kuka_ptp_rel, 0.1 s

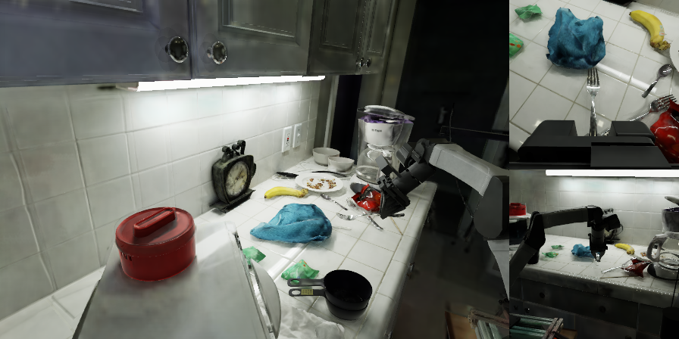R joints -48 127 133 -79 -36 -66, 362 -305 70, 59 22 -77, 38 -92 3, 12. Camera 271 577 507, 51 -78 -36, -83 -56 3

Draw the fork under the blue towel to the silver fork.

PTP_REL {A1 0.23, A2 -1.18, A3 -3.28, A4 3.98, A5 0.73, A6 3.93}
GRIP(0.0)
